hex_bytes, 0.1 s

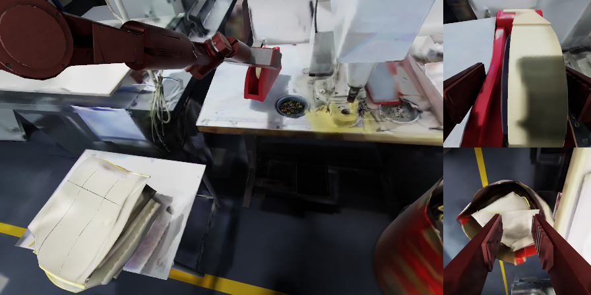R 551 444 240, 10 99 -2, 24 0 97, 29. L 60 430 656, 35 65 67, 89 -1 -45, 63. Base. Head 17 55. Camera 567, -15 79 59, 98 19 0

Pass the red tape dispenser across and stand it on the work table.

800800800800800800B25800800800800800800C1C82D7FA812800800
